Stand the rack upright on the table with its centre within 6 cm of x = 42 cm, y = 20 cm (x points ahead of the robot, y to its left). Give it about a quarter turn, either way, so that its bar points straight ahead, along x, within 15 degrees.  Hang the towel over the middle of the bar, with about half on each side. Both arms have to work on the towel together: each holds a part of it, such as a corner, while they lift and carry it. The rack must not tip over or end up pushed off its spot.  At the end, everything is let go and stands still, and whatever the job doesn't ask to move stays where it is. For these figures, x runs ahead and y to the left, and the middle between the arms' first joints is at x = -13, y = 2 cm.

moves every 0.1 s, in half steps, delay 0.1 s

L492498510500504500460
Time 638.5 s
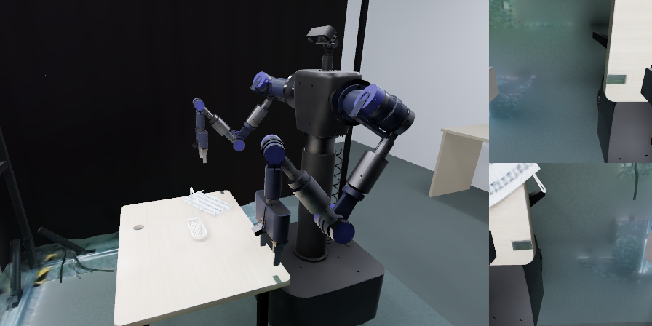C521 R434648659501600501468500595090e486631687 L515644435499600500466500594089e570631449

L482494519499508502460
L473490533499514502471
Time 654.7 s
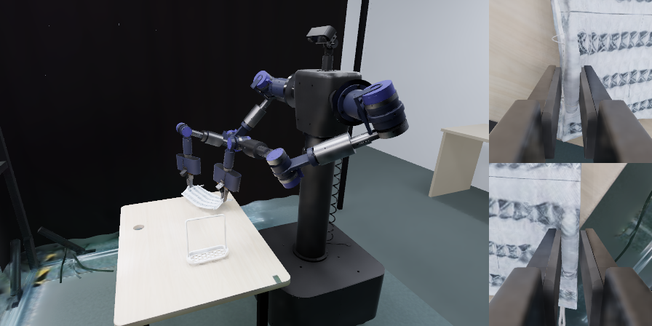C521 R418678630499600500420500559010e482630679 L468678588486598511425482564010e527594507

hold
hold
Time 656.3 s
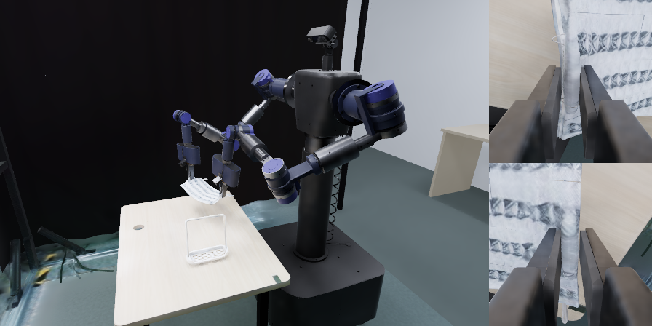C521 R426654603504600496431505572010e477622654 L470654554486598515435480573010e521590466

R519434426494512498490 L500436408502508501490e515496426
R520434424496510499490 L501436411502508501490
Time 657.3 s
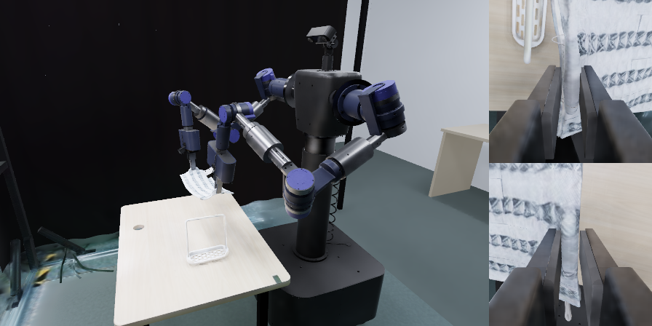C521 R438625559508599486451516586010e478600620 L470624502487597522452475584010e534583426

R531492399493512497490 L500494385504512501490
R531496399493514497490 L501500383504512501490e556510448
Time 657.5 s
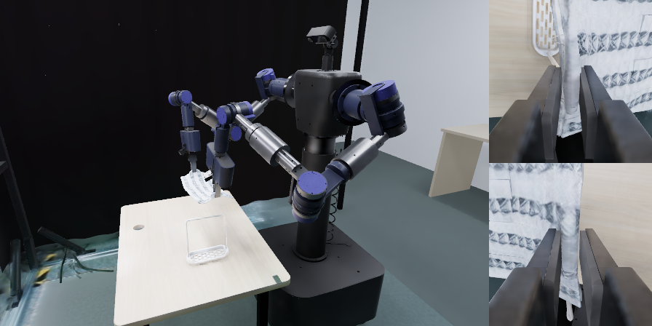C521 R441624548508598483456519588010e481596614 L470623489488596524457473586010e540582418

R532498397491514497490 L500502380504512501490e555512456
R528524412489510494490 L501528404506510502490
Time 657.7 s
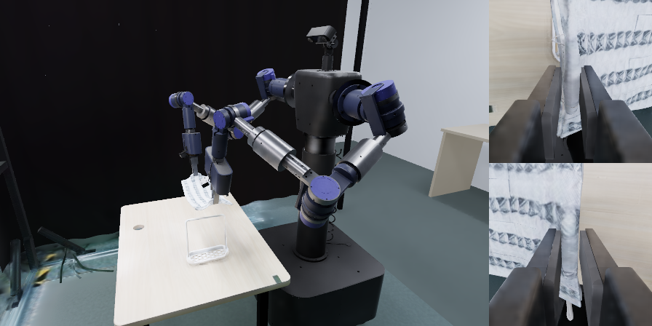C521 R444623537508598479461522589010e484592610 L470623477488596526462471588010e546583413

R525548428489508494490e511508498 L501550422506508502490
R513570458489504496490e506534519 L502572460506502500490
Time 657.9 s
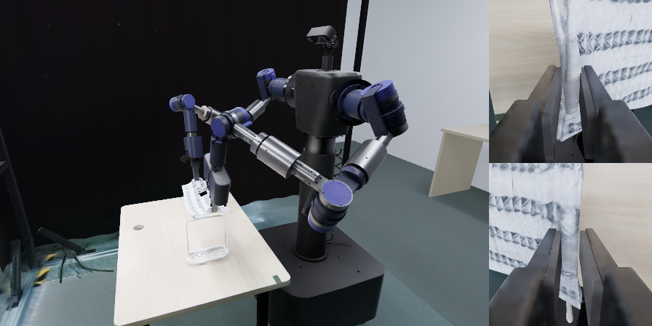C521 R447626527509596475465527590010e486591608 L470626467489595529467469589010e551584409

R505582487489500496490 L500582496
R501586496483500494490 L500584504511500504490
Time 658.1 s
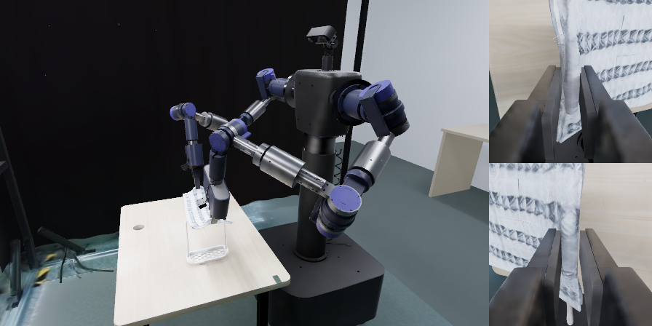C521 R448634524510595471466531589010e487595610 L470634464489594531467467588010e555587408

R504584495480502490490 L500582506519500507490e550556504
R505580491476502489490 L498582510525500507490e552560509
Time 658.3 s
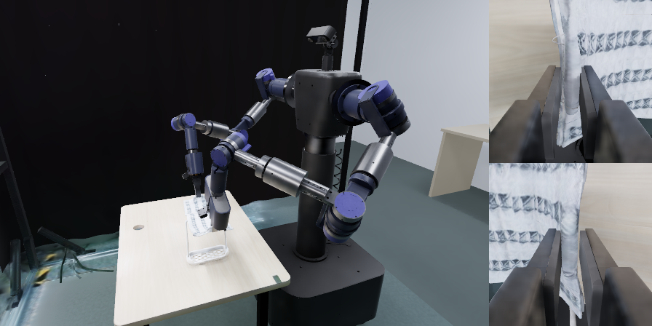C521 R448643523513592464467538586010e490602614 L470643465487592536468462587010e559592408

R507576488472500490490e515560552 L498578516529500509490
R510570480470500489490e510552548 L496572522529498509490
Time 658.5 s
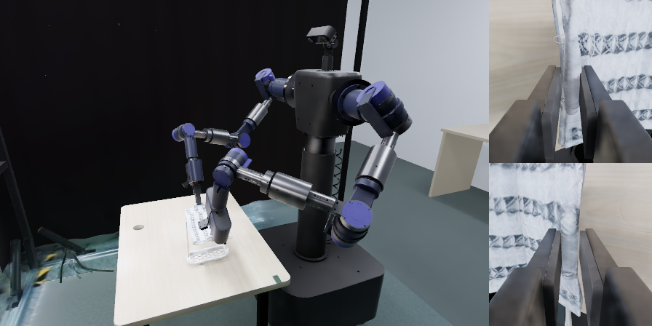C521 R449651521516588455469548582010e492608618 L469652466484588545470453583010e565598409

R510566478473500488490 L494564528529498509490
R510550478476502489490 L494550528525500507490
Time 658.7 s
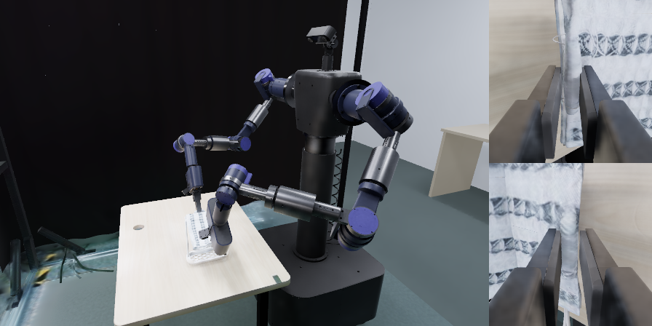C521 R449658519520581445470558576010e493613623 L468659468480582554472443577010e569603410

R509538476479502492490 L495542526521500506490
R509528482486500493490 L495530519515498506490
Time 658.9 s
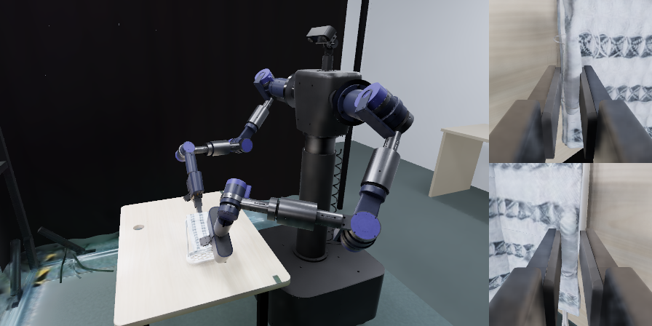C521 R450663516522575438472566570010e495615625 L468664471478576561474435572010e572606412

R505518487491500495490 L497520514512498502490
R502508494e493506512 L500510506
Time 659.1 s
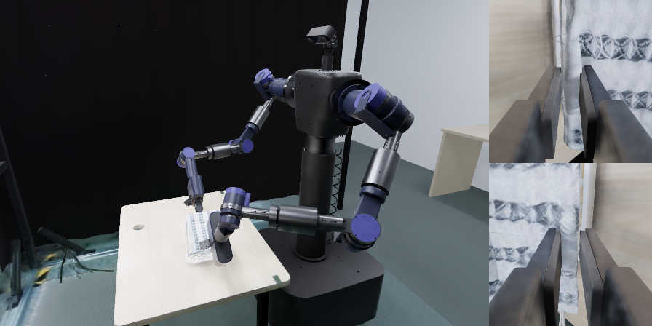C521 R451666514524572435474569567010e495616626 L467667473476572565475431568010e573609414

Re494506511
hold
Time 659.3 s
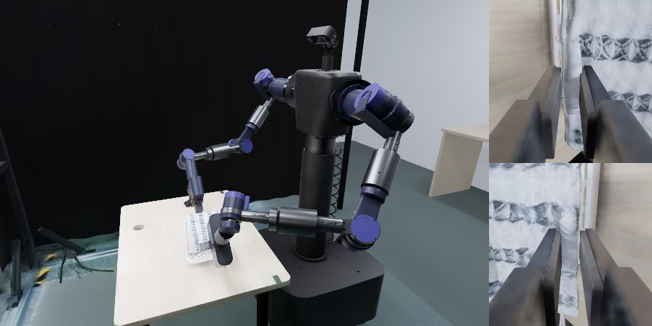C521 R452666514525571434475570566010e495617626 L467668473476571566475430567010e573609414

hold
hold
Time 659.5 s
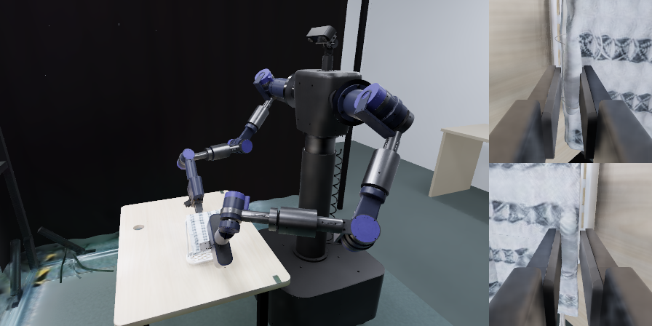C521 R452667514525571434475570566010e495617627 L467668473476571566475430567010e573609414

hold
R500500500500500500530 L500500500500500500530
R500500500500500500530 L500500500500500500530
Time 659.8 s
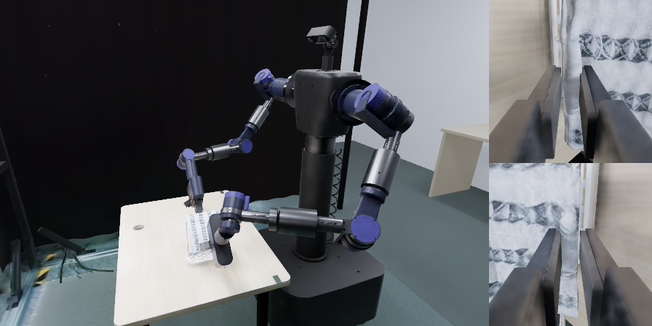C521 R452667514525571434475570566017e495617627 L467668473476571566475430567016e573609414

R500500500500500500517 L500500500500500500517
hold
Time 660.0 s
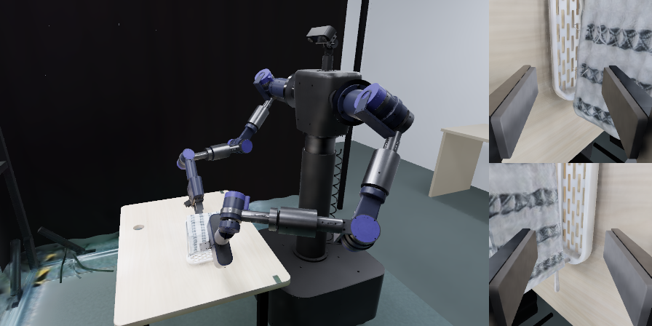C521 R452667514525571434475570566040e495617627 L467668473476571566475430567040e573609414

hold
hold
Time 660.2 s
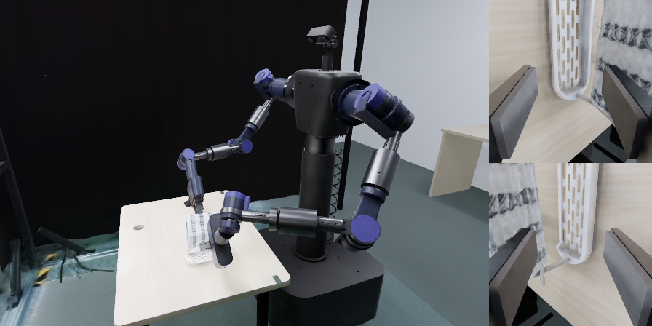C521 R452667514525571434475570566040e495617627 L467668473476571566475430567040e573609414

R496492511 L502492488
R492484521 L506484477
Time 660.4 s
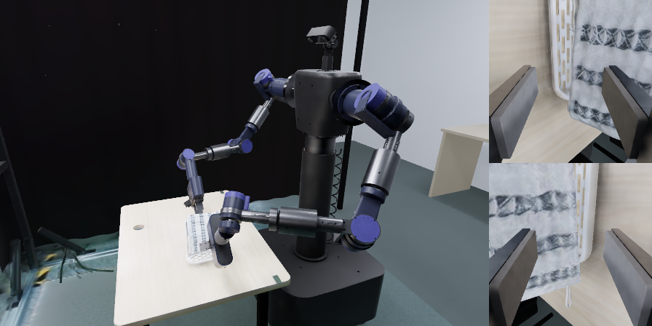C521 R451666514525571434474570566040e495617627 L467667473476571566475430566040e573609414

R487474536 L513472464
R483464547 L519462454
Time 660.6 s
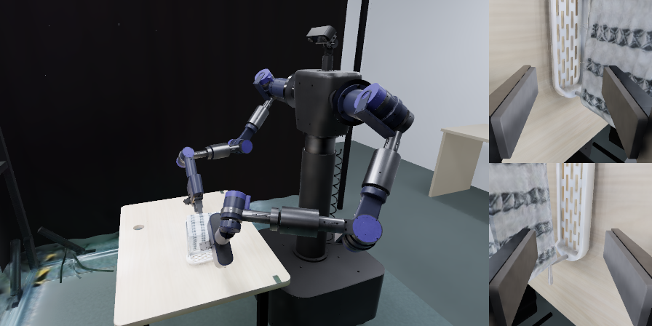C521 R450664517524571434474570566040e494618628 L468665471476571566475429566040e574608413

R478456554 L520454446
R478448560e481514534 L522448440
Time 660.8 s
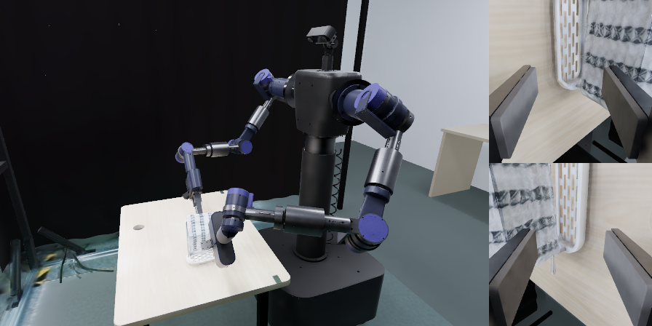C521 R448660523525571434474570566040e494619631 L470660465476571566475429566040e576606410

R480454552e480512531 L518452447
R481460544 L514458456
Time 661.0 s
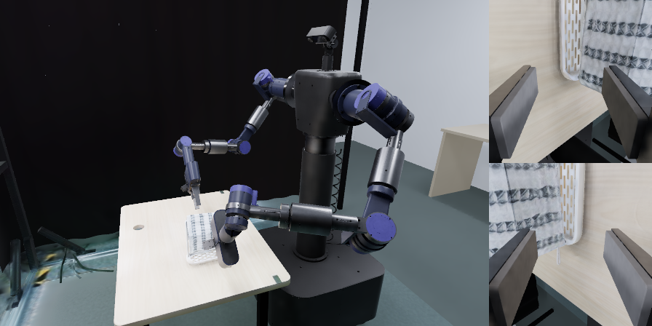C521 R446654529524571434475570566040e492620634 L473655459476571566475429566040e578603407

R486470531 L512468468
R490480520 L508478478e506498496
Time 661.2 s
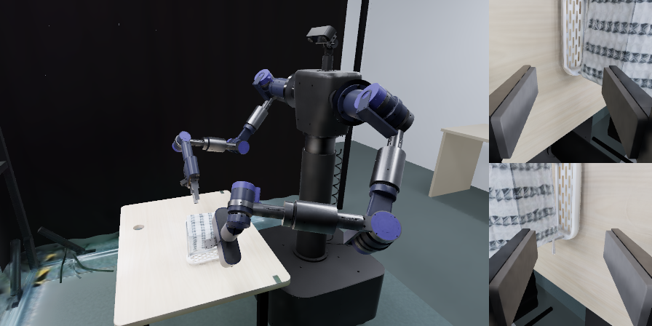C521 R444650533525571434475570566040e490621636 L474651455476571566474429566040e580601404

R497490509 L504490489e504504501
R499498504
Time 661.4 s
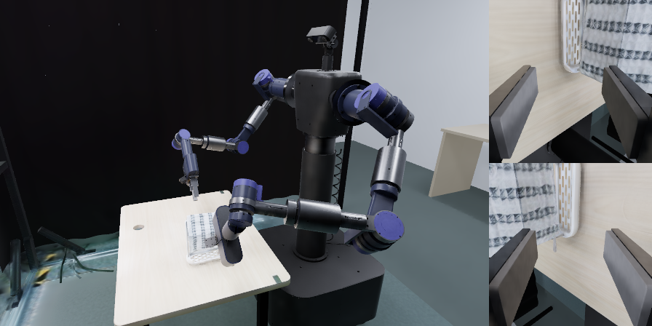C521 R444648535524571434475570566040e490621636 L475649453476571567475429566040e580601404

hold
hold
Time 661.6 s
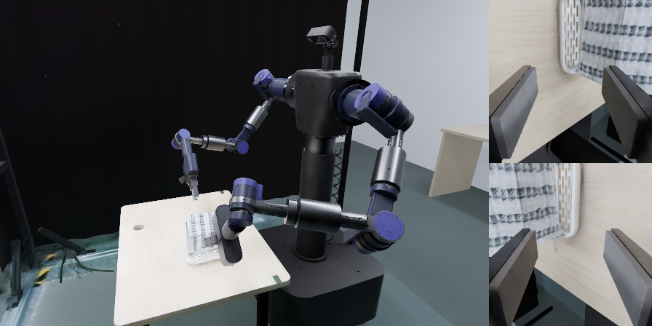C521 R443648535524571434475570566040e490621636 L474648453476570567475429566040e580601404

hold
hold
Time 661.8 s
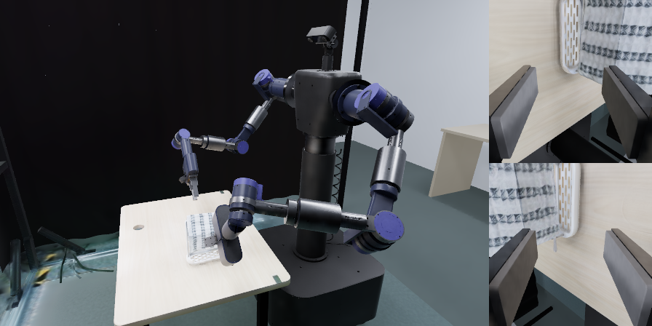C521 R443648535524571434475570566040e490621636 L474648453476570567475429566040e580601404

hold
hold
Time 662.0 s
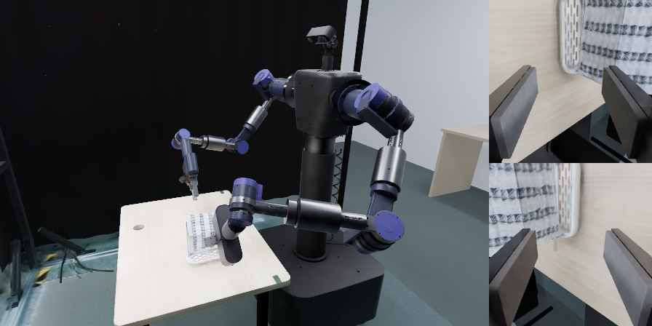C521 R443648535524571434475570566040e490621636 L474648453476570567475429566040e580601404

hold
hold
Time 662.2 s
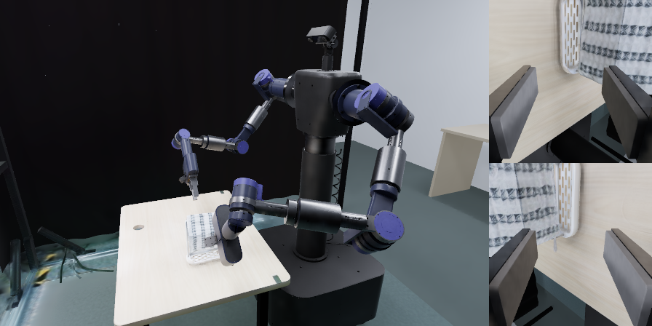C521 R443648535524571434475570566040e490621636 L474648453476570567475429566040e580601404

hold
hold
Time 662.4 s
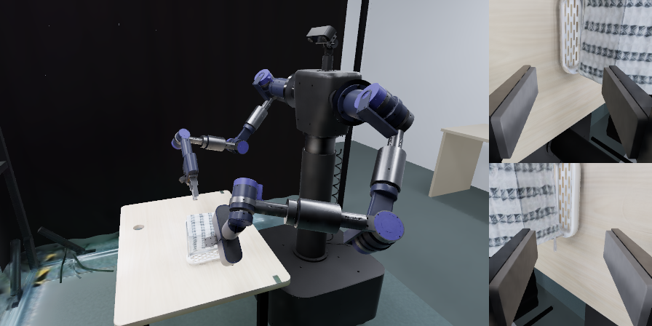C521 R443648535524571434475570566040e490621636 L474648453476570567475429566040e580601404

hold
hold
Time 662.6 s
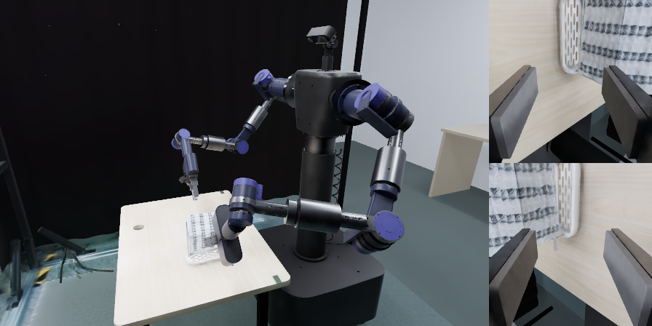C521 R443648535524571434475570566040e490621636 L474648453476570567475429566040e580601404

done
